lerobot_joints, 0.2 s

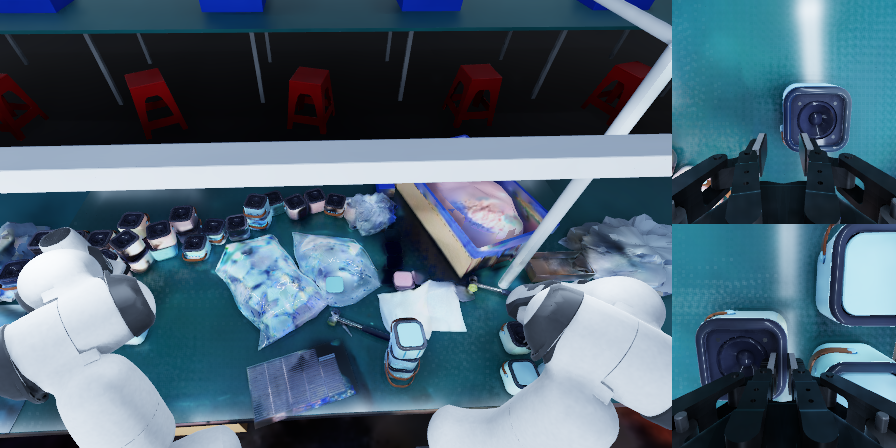R joints -32 7 -13 -148 5 155 -4, 311 -622 87, 1 0 -100, -100 0 -1, 9. L joints 21 22 16 -115 -9 136 92, 483 660 139, 0 -1 -100, -100 8 0, 30. Camera -61 11 1114, 65 -4 -76, -5 -100 1
{"right_j1.pos": -32.0, "right_j2.pos": 7.4, "right_j3.pos": -13.3, "right_j4.pos": -147.7, "right_j5.pos": 4.6, "right_j6.pos": 154.9, "right_j7.pos": -4.4, "right_grip.pos": 11, "left_j1.pos": 21.3, "left_j2.pos": 21.7, "left_j3.pos": 16.2, "left_j4.pos": -115.4, "left_j5.pos": -8.9, "left_j6.pos": 135.9, "left_j7.pos": 92.5, "left_grip.pos": 35}

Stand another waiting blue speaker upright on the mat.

{"right_j1.pos": -32.0, "right_j2.pos": 7.4, "right_j3.pos": -13.3, "right_j4.pos": -147.7, "right_j5.pos": 4.6, "right_j6.pos": 154.9, "right_j7.pos": -4.4, "right_grip.pos": 58, "left_j1.pos": 21.3, "left_j2.pos": 21.7, "left_j3.pos": 16.2, "left_j4.pos": -115.4, "left_j5.pos": -8.9, "left_j6.pos": 135.9, "left_j7.pos": 92.5, "left_grip.pos": 35}
